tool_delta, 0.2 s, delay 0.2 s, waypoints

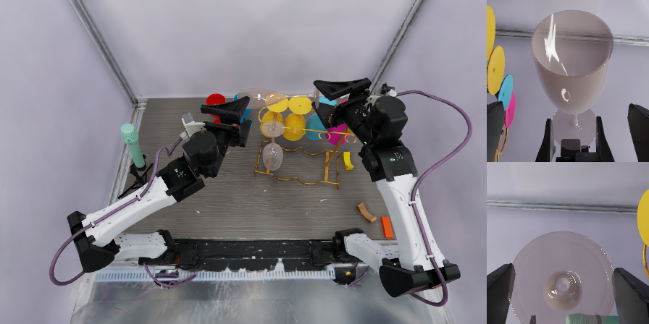R 184 506 484, -38 7 92, 12 99 -2, 70. L -12 529 447, 30 0 95, -7 -100 3, 87. Camera 973, -3 87 49, 100 3 0

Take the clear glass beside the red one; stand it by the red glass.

R500500500500499499487 L488505525499499500501
